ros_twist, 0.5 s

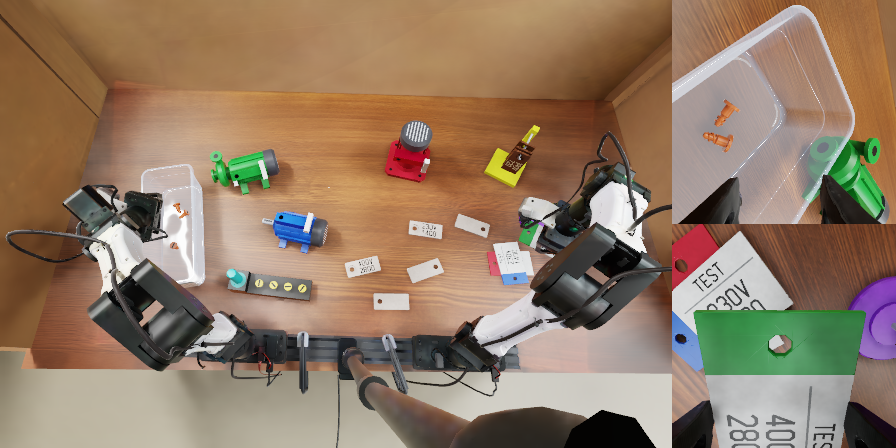R 262 -458 101, 0 0 -100, 87 -49 0, 63. L 302 469 143, 69 7 -73, 70 -32 63, 37. Camera -37 23 930, 36 2 -93, 4 -100 -1

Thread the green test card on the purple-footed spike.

right_twist: {linear: {x: 0.076, y: -0.070, z: 0.019}, angular: {x: 0.00, y: 0.00, z: 0.00}}
right_gripper: {position: 0.058}
left_twist: {linear: {x: 0.000, y: 0.000, z: 0.000}, angular: {x: 0.00, y: 0.00, z: 0.00}}
left_gripper: {position: 0.038}
